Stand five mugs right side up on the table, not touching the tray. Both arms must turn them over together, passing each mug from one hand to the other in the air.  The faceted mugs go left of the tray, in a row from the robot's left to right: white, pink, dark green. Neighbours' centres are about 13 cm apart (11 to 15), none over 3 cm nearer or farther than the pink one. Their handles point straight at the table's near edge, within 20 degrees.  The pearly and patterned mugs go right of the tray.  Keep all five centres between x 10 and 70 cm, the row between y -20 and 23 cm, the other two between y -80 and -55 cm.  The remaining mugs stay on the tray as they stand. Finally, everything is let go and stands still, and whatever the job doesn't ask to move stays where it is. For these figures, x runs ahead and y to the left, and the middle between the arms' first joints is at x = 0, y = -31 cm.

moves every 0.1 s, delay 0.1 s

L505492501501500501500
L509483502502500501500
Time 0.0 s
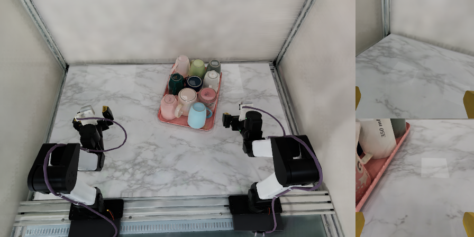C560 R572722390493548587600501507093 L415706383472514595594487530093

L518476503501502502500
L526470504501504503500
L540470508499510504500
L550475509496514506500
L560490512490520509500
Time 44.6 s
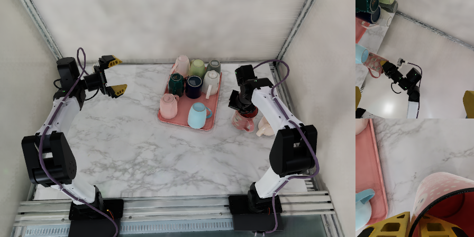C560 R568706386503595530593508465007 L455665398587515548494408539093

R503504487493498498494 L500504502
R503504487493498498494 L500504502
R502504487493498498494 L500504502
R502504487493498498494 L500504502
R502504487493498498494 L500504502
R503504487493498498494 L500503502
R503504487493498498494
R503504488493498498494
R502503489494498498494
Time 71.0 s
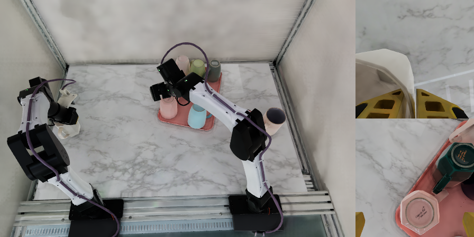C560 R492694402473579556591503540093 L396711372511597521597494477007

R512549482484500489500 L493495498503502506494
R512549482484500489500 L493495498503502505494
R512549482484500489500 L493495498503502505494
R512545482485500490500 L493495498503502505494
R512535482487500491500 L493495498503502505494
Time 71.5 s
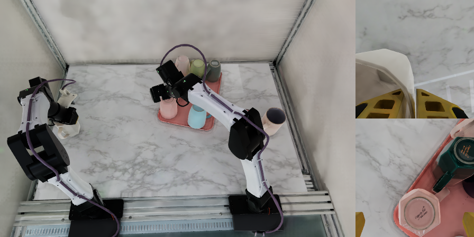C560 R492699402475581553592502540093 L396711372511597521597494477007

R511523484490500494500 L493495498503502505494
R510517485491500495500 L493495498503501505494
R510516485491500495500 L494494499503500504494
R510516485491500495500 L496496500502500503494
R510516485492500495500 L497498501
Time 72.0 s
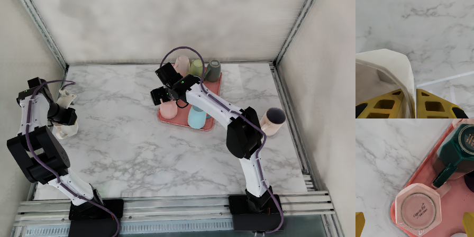C560 R493702401477583551592500540093 L395710371508597522597497475007

R510516486492500495500
R509516486492500496500
R510516486492500496500
R509516486492500496500
R509516486492500496500
R510516486492500495500
R510516486492500495500
R510516486492500496500
R510516486492500496500
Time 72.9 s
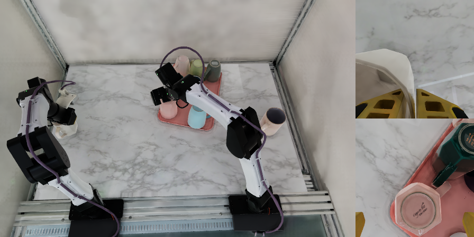C560 R493702401477583551592500540093 L394710371507597523597499475007

R510516486492500495500
R510516486492500495500
R510516486492500496500
R510516486492500496500
R509516486492500495500
R509516486492500495500
R510516486492500496500
R510516486492500496500
R509516486492500495500
R509516486492500496500
R510516486492500496500
R510516486492500495500
R510516486492500495500
R509516486492500496500
R510516486492500496500
R510516486492500496500
R510516486492500495500
R509516486492500496500
R510516486492500496500
R510516486492500496500
R510516486492500495500
R509516486492500495500
R510516486492500496500
R510516486492500496500
R510516486492500495500
R510516486492500496500
R509516486492500496500
R509516486492500495500
R509516486492500496500
R510515486492500496500
R510516486492500496500
R510516486492500495500
R509516486492500496500
R509516486492500496500
R510516486492500496500
R510516486492500495500
R510516486492500495500
R510516486492500496500
R510515486492500496500
R509516486492500495500
R510516486492500495500
R509516486492500496500
R510515486492500496500
R510516486492500495500
R510516486492500495500
R510516486492500496500
R510516486492500496500
R509516486492500496500
R509516486492500496500
R510516486492500496500
R510514485491501496500 L500503499500498500494
R511512485490503496500 L500505499500496499494
R515523482487505494500 L500511498500495499494
R518534479485506492500 L500514498501493499494
R521539487486508493500 L499516499501493500494
R523541494488509494500 L499514501501493500494
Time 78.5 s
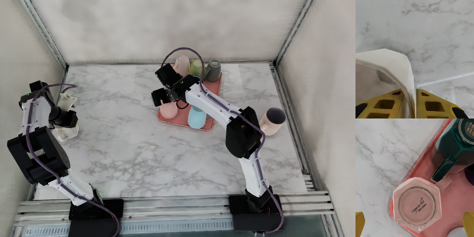C560 R494705400480585548593501537093 L395714369507597522597498477007

R522540497489508494500 L498516503500494500494
R519540497491506495500 L498520504498495499494
R517537499493504495500 L499519503498496499494
R514534500495502495500 L500521500497496498494
R512530502496501496500 L501523498496497497494
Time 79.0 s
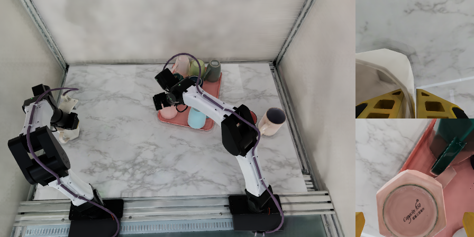C560 R495714400484588544594500534093 L394717370506597525598499480007

R511528502497501497500 L502524496495497497494
R513524500496501496500 L504527492493497496494
R513521499496501496500 L505530490492497495494
R514518498496501496500 L507532488490497495494
R514517497496501496500 L508534486489497494494
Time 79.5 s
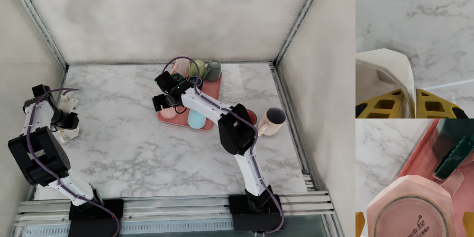C560 R494719401483588545594501533093 L394717371505596526598501480007

R509514494496500496500 L504523491493498497494
R502510491496499496500 L502512497498499499494
R503510492496499496500 L502513497
R506510493496499496500 L502513497497499498494
R506509493496499496500 L502513497496499498494
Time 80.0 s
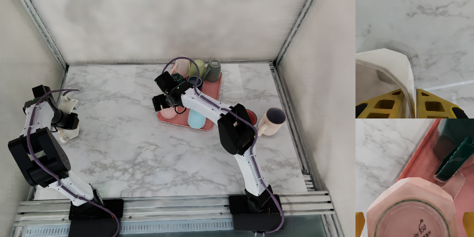C560 R494719402483588545594501533093 L394717371504596527598501480007

R505508494496499497500 L502513497496499498494
R506508494496499497500 L502513497496499498494
R506508494497499496500 L502513498496499498494
R505508493496499496500 L502513497496499498494
R506508493496499497500 L502513498496499498494
R506508493496499497500 L502513498496499498494
R506508494496499496500 L502513498497499498494
R506508493496499496500 L502513497496499498494
R505508493496499497500 L502513498496499498494
R506508494496499497500 L502513498496499498494
R506508493496499496500 L502513498497499498494
R505508493496499496500 L502513498496499498494
R505508494496499497500 L502513497496499498494
R506508494496499497500 L502513497496499498494
R506508493496499497500 L502513498496499498494
R506508493496499496500 L502513498496499498494
R505508493496499496500 L502513497496499498494
R506508494496499496500 L502513497496499498494
R506508494496499497500 L502513498496499498494
R506508493496499497500 L502513498496499498494
R506508493496499496500 L502513497496499498494
R505508493496499497500 L502513497496499498494
R505508494496499497460 L502513498496499498524
R506508494496499496460 L502513497496499498524
R505508493496499496460 L502513497496499498518
R506508493496499497460 L503514495496500498500
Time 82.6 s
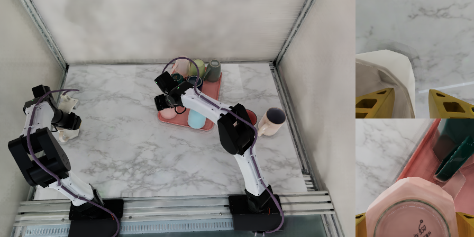C560 R494719402483588545594501533074 L394717371504596528598502480030

R506508494496499497460 L504514495495500497500
R506508494496499497490 L504513494495499497500
R503480499502500500490 L504497497498500497500
R500451505507500504490 L505482499501500497500
R503441504507500504490 L506472497501500497500
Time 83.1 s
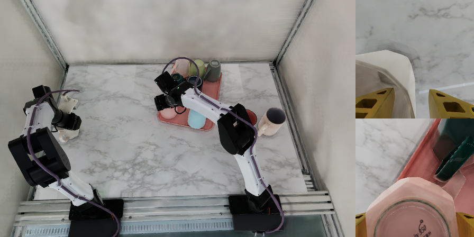C560 R494719402483588545594501533074 L394717371503596528598502480030

R507432502507500504490 L506462497501500497500
R511418498508499505490 L516459500503501494500
R515406493507498506490 L525462503505502491500
R518394491507500509490 L539475502506501484500
R519389489506502512490 L548485502506500479500
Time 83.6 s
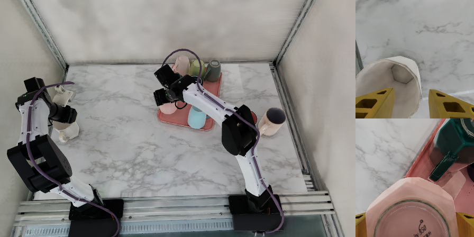C560 R494706402481586547594502534074 L394704374502593537598506480030

R518413489500503514490 L559492508510500474500
R516440488492505515490 L565500511512499470500
R512463485484505519490 L567499517515499468518
R506474483479506523490 L566492523519499467518
R500485484474506527490 L565483524521500466510
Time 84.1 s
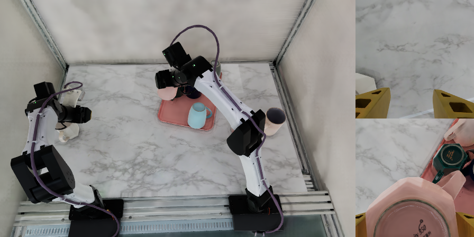C560 R496680402468582548593519531074 L412703376523584550597485480042

R496491484471505529490 L565477522521501466500
R493491482469505530490 L565472519521502465500
R492485481469504531490 L565469515520503465500
R490481481469504532490 L565465510519505465500
R489480482469503533490 L564461507519506465500
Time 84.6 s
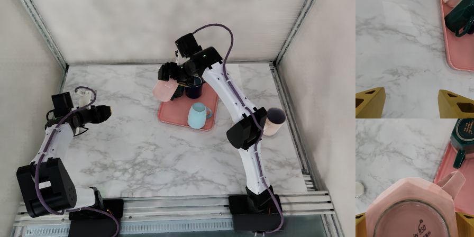C560 R496680401448581527585551511074 L433700381547557567587458475047

R492468479471502534490 L561463505517506465500
R494456476472501536490 L558467504514505466500
R495460478471501535490 L555460499515507466500
R496460481471501534490 L554451495517508466500
R497455483474501534490 L550448490517509467500
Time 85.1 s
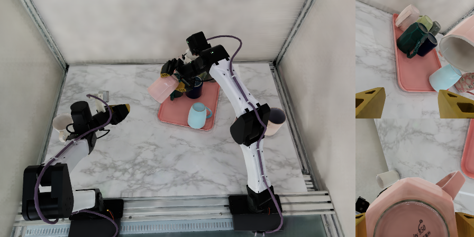C560 R494680398427568506566573480074 L455693381565524572566436462047

R497451485476501534490 L547447487516509468500
R498454485479501531490 L536451487515507472500
R499452486482500528490 L528456488513505476500
R500451488489499524490 L516465492510502481500
R501452489493499520490 L510473495507501486500
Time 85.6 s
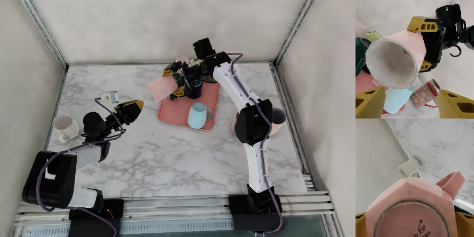C560 R493682399413550495545574451074 L471678376575489565539428443047

R503452488497497517490 L505485498504500491500
R504453486500496514490 L503495500501500494500
R505452484501496513490 L503502501499500496500
R505454484502496512490 L504505501497501497500
R506455483502495511490 L504506501497501498500
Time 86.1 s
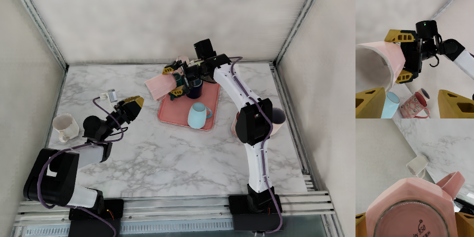C560 R492682400410544495539574445074 L472671375574478564534430437047

R506455483502495511490 L505507501496501498500
R506455483502495511490 L505507501496501498500
R506455483502495511490 L505507501497501498500
R506455483502495511490 L504507501497501498500
R506455483502495511490 L504507501497501498500
R506455483502495511490 L504508501496501498500
R506455483502495511490 L505509501496501499500
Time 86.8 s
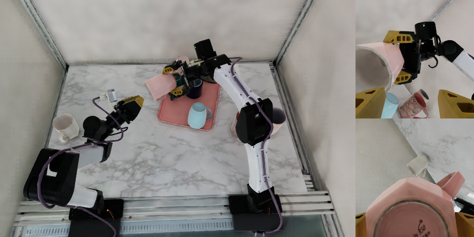C560 R492681400410544495539574445074 L472670375573477564533430437047

R505458484502495510490 L505509502496501499500
R503467485501496509490 L505509502496501499500
R500480488499496506490 L505509502496501499500
R498492491497496504490 L505509502496501499500
R498498494497497503490 L505509502496501499500
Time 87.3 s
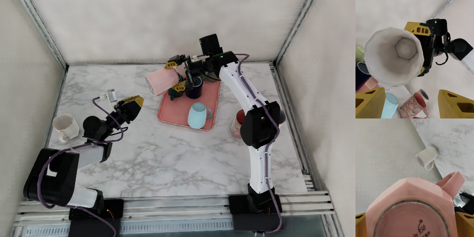C560 R494671397407537496534579449074 L472670375574477564533430437047

R498498494497497503490 L503507501497501499500
R498498494497497503490 L501504501
R498498494497497503490
R498498494497497503490
R498498494497497503490
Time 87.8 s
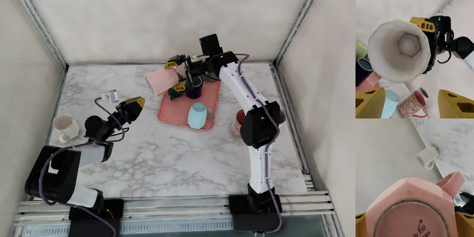C560 R494671397407537495534579449074 L473672376574479564532428439047

R498499495498497502490
R499500497498498501490
R499501498
R499502499
R499502499
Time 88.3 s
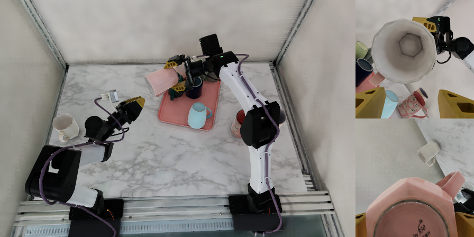C560 R494670396407535493533579449074 L473672376574478564532428438047

R500502499 L503487500503499500500
R500502499 L505474501507499501500
R500503500 L512472508506499502500
R499503501500500499490 L517472515505499503500
R499503501 L522474519504498503500
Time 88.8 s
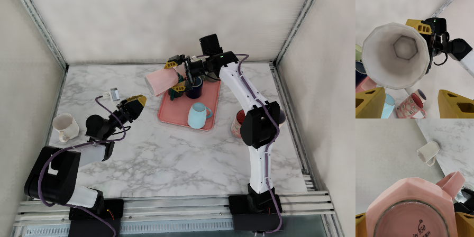C560 R494669396407535493533579449074 L476668376574476563531429436047

R500503501 L523480521502498503500
R500503501 L523487523500497504500
R499503501 L522493525499497504500
R499503501 L516497521499497504500
R500503501 L512498518499497504500
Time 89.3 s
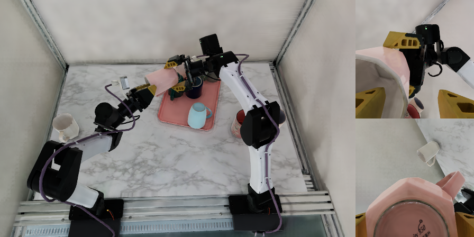C560 R494669396407535493533579449074 L485661382575474561531432434047

R500503501 L506499512500498503500
R499503501 L504497508501498503500
R499503501 L501500504500499502460
R500503501 L500502502499500501460
R500503501 L501502501500500501473
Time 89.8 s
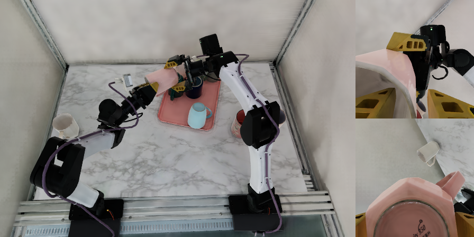C560 R494669396407535493533579448074 L486661385574476563532431435018

R499503501 L501502501499500501492
R499502501 L501502502499500501493
R499503501 L501502502499500501493
R499503501 L501502502
R499503501 L501502502
R499503501 L501502502
R499503501 L501502502
R499503501 L501502502
R499502501 L501502502
R499502501 L501502502
R500502501 L501502502
R499502501 L501502501
R499502501 L501502502
R499502501 L501502502
R499502501 L501502501
R499502501 L501502501
R500502501 L501502501
R500502502 L500502502
R500502501 L501502501
R499502501 L501502501
R499502501 L500502502
R499502501 L500502501
R500502501 L501502501
R500502501 L501502501
R501514503498502497518 L498485498505500499493
R502525505495503494518 L496468495511499496493
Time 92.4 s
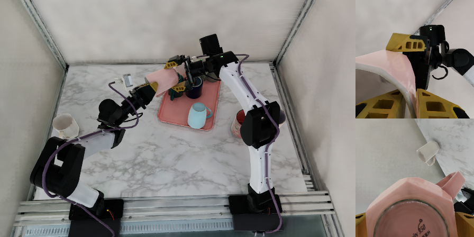C560 R494670396407535493533578448074 L486661385574475563532431435008

R502525505495503494518 L497469495511499496493
R502524504495503494500 L496462492514499495493
R502524504495503494500 L496461492515499495493
R502524504495503494500 L496460492515499495493
R502524504495503494500 L496460492515499495493
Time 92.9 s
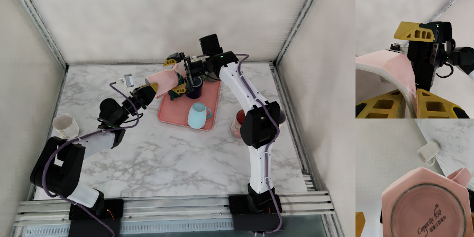C560 R494670396407535493533579448092 L486664386574479564534429438008

R502524504495503494500 L496460491515500495493
R506533506493502493500 L487459486516499495493
R510540509491500493500 L478457480517499496493
R518541514494500492500 L470461477514498498493
R526537520498500490500 L463464474511496500493
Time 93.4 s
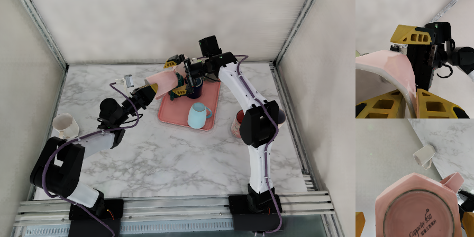C560 R495675398408538493536577447092 L485665386574482565535428440008

R529529521507499489500 L458462478507492503493
R527524520514496488500 L456462483503489505493
R512529514521491485500 L457474488496487510493
R498536512525488483500 L459489493489486513493
R496543512527487480500 L462506502481485516493
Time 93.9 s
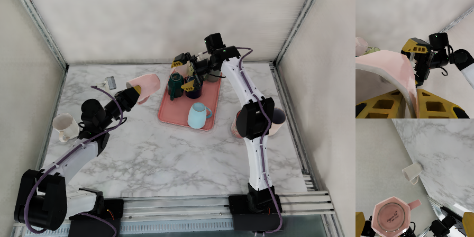C560 R502682408413549499546581463092 L470664382565497575547424456008

R497544512528487479500 L461516509477484517493
R499542514529487478500 L458516508477483518493
R502539517530487477500 L456512505479483518493
R503539521530486477500 L455510504480483518493
R503540524530485476500 L455510504479483518493
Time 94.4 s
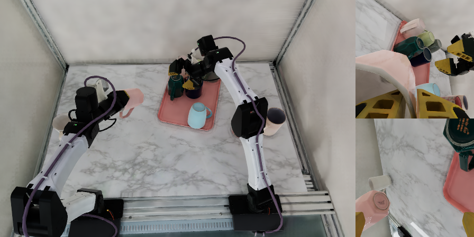C560 R502693412426566508567575501092 L455678383546543578568426501008

R503538526530484476500 L454511504478483517493
R504533527531483475500 L454512503477482516493
R505528527531482475500 L453512502477482517493
R505525528530482474500 L452513500477482518493
R507523527529482475500 L452515498476482519493
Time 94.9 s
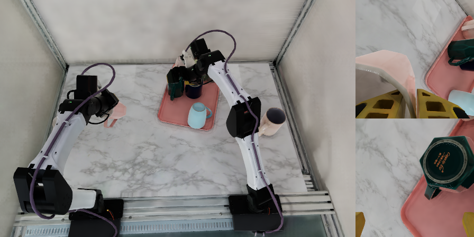C560 R504704418443579520579548539092 L440691383518579559576451543008

R508522526527482475500 L452518496475482519493
R507517525525484478500 L456520495476484518493
R505516525523486480500 L459522494477485517493
R502514522519490485500 L467519493483487514493
R499510520516493490500 L473515494487489512493
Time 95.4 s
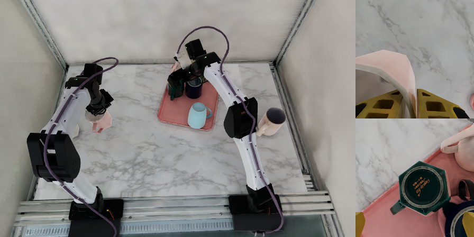C560 R506707426456583535576512564092 L427704382492596526575488566008

R498502517512496495500 L481508495494493508493
R496491516511498500500 L487503498498495505493
R496489513508500501500 L490497499501496504493
R497491509506501501500 L490495499501496503493
R498493506504501500500 L491495499501497503493
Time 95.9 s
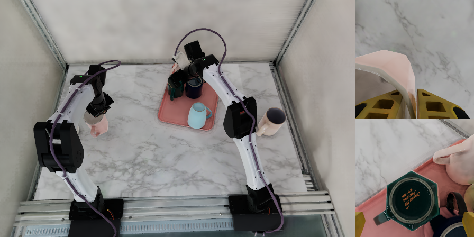C560 R506708430458581541572502569092 L424709382485597517572499569008

R498494506504501500500 L491495499501497503493
R498494505504501500500 L491495499501497503493
R499494505504501500500 L491495499501497503493
R499495505503501500500 L492495499501497502493
R499494504503501500500 L492495499501497502493
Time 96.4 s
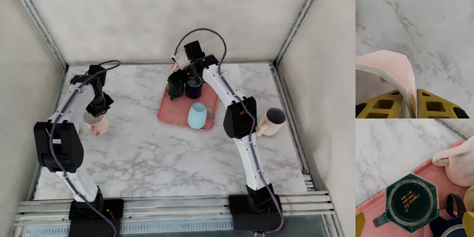C560 R505708430458580542572502569092 L424709382484597517572500569008

R499493504503501500500 L492495499501497502493
R499493504503501500500 L493495499501497502493
R499493504503501500500 L493495499501497502493
R499493504503501500500 L493495499501497502493
R499493504503501500500 L493495499501497502493
R499493504503501500500 L493495499501498501493
R498493504503501500500 L494495499
R498494503 L494495499
R498494502 L494495499
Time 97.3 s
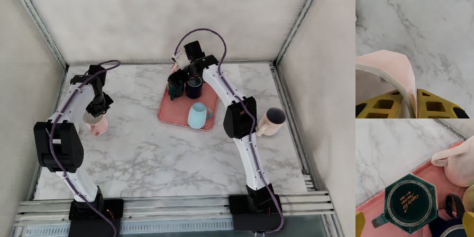C560 R506708431458580543572501569092 L423709382484597517572500570008

R497494502 L494495499
R497495501 L494495499
R497495501 L494495499
R497495501 L496495499
R497494501 L498496499
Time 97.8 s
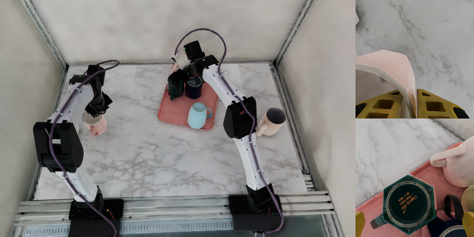C560 R506708431458580543573501569092 L422709382483597516571500571008

R497495501 L499496499
R497495501 L499495499
R497495501 L499495500
R497495500 L499496499
R497495501 L499496499
R498495501 L499496499
R498495501 L499496499
R498495501 L499496499
R499495501 L499496499
R499495501 L499496500
R498495501 L499496500
R499495501 L500496500
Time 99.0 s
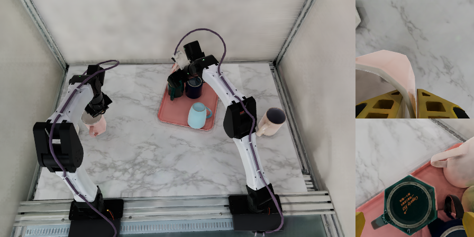C560 R505708431458580543572501569092 L422709381483597516571501571008

R499495501 L500496500
R498495501 L500496500
R498495501 L500496500
R499495501 L500496500
R498495501 L500496500
R498495501 L500496500
R498495501 L500496500
R499495501 L500496500
R498495501 L500496501
R498495501 L500497501
R498495501 L500498501
R498495501 L500498501
R499495501 L500498501
R499495501
R499496501 L500498501
